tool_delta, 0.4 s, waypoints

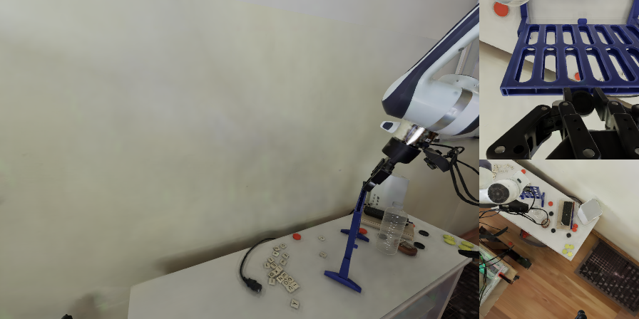R 427 269 576, -33 92 22, -59 -2 -80, 30. Camera 539, 0 30 95, 100 -1 0

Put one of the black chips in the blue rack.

R500498508502500500470
